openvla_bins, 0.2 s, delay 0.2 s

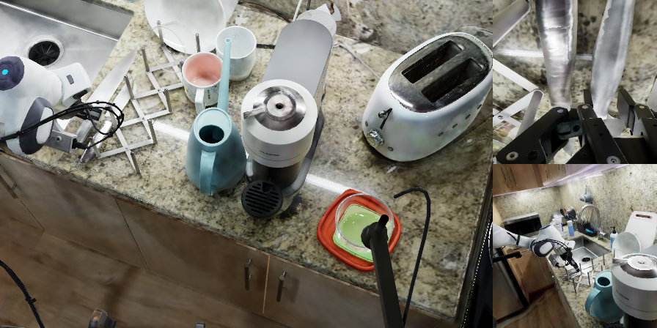R -368 -113 1442, 19 16 97, -93 -29 23, 31. Camera 1256, 0 -45 -89

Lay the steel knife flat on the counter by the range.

128 128 128 128 128 128 88
